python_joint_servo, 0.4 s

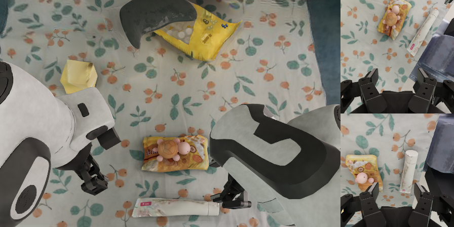R joints -8 -16 31 -167 69 145 7, 307 -90 124, 2 45 -89, -100 2 -2, 62. L joints -27 -42 14 -169 3 135 -1, 310 146 232, 8 -15 -98, -88 -47 0, 68. Camera 101 8 870, 43 0 -90, 0 -100 0
right.servo_j([-0.143, -0.284, 0.541, -2.917, 1.202, 2.532, 0.124])
right.gripper.move(0.062)
left.servo_j([-0.472, -0.732, 0.252, -2.951, 0.057, 2.356, -0.015])
left.gripper.move(0.068)

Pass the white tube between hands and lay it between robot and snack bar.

right.servo_j([-0.194, -0.438, 0.501, -2.953, 1.063, 2.401, 0.227])
right.gripper.move(0.061)
